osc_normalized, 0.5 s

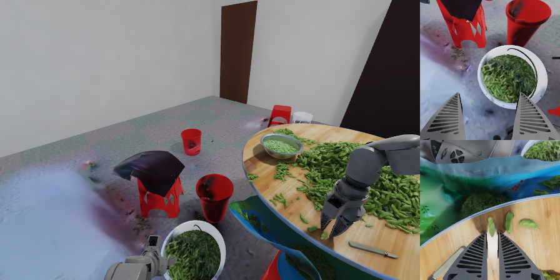R 416 -408 19, 0 0 -100, 88 47 0, 22. L 435 249 -223, 50 4 -87, 0 -100 -4, 118. Base. Camera 44 25 624, 87 0 -50, 0 -100 -1

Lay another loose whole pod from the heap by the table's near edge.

[-0.008, 0.001, 0.016, 0.003, 0.001, -0.009, 0.60, 0.000, 0.000, 0.000, 0.000, 0.000, 0.000, -0.97, 0.000, 0.000, 0.000]
